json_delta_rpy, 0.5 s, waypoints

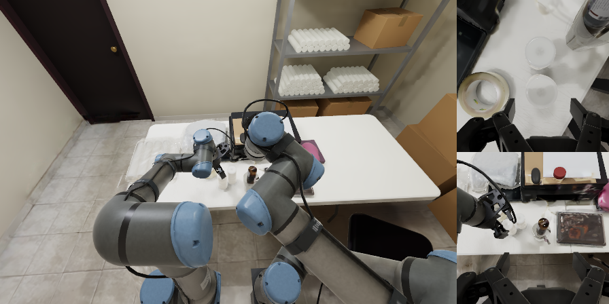R 372 -139 434, 47 -1 -88, -1 -100 1, 87. L 511 4 150, 11 -17 -98, -87 -49 -1, 77. Camera -82 -50 982, 66 0 -75, -4 -100 -3

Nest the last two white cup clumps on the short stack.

{"left": {"position": {"x": -20.9, "y": 36.1, "z": 88.3}, "rotation": {"roll": 0.0, "pitch": 0.4, "yaw": -0.8}, "grip": 1.00}}
